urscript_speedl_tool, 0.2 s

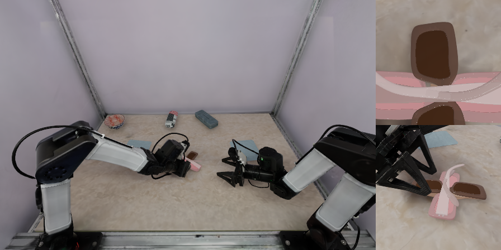R 132 575 416, -87 28 40, 42 0 91, 69. L -33 626 472, 41 72 55, 83 -5 -56, 60. Camera 667, -1 64 77, 100 2 0

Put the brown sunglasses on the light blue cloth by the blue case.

speedl(in_tool([0.000, 0.000, 0.000, 0.00, 0.00, 0.00]), a=5) # right
rq_move(72) # right
speedl(in_tool([-0.002, -0.001, 0.001, -0.01, 0.00, 0.00]), a=5) # left
rq_move(112) # left
